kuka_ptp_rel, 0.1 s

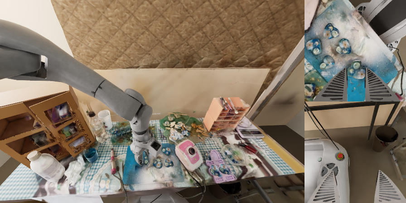R joints -127 -1 17 -112 8 -6 16, 25 -341 -198, 49 2 -87, -1 -100 -3, 119. L joints -59 30 127 -134 -40 51 -36, 330 72 42, 0 0 -100, -81 59 0, 49. Base. Camera 53 27 618, 81 0 -58, 0 -100 0

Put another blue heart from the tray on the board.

L: PTP_REL {A1 0.79, A2 -0.35, A3 0.26, A4 -0.09, A5 0.15, A6 0.07, A7 0.63}
L: GRIP(44.8)
